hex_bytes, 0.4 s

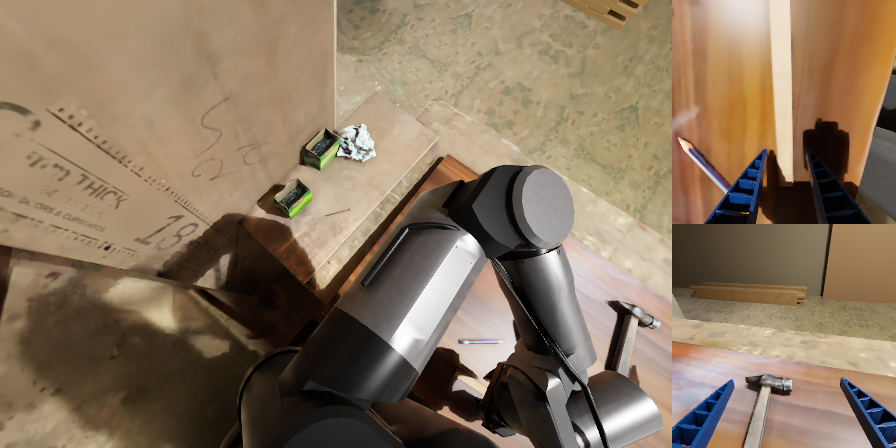R 667 558 -105, 40 30 87, 91 0 -42, 101. L 297 656 -145, 9 99 -12, -54 -5 -84, 38. Camera 726, 0 96 29, 100 0 0

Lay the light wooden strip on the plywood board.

8008008008008008000007F37FF85B8008008009ED
